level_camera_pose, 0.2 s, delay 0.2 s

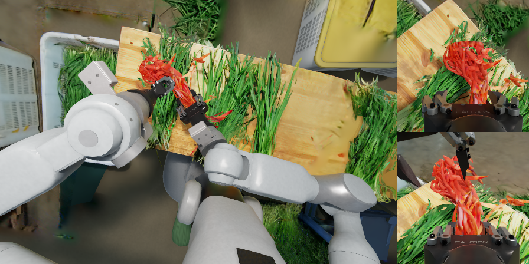R -57 601 27, -38 68 63, 85 -2 53, 44. L -118 529 33, 7 97 24, 82 -19 54, 77. Camera 723, -1 98 -18, 100 1 0
R486650257462568563585498553044 L471632258507597524582481554077

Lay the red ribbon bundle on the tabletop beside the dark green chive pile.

R482651257462567564583495555000 L472633258508597524581479555078
